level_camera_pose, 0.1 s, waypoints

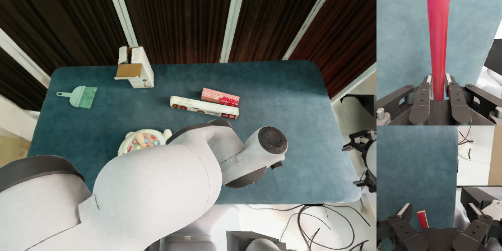R 437 557 121, 0 100 0, 3 0 -100, 85. L 183 757 155, 0 100 1, 27 0 -96, 19. Camera 871, -2 92 40, 100 2 0
R609639280500600500503500400085 L546689289500600501527500404019

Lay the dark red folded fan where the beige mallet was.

L533680290500600501538500408000
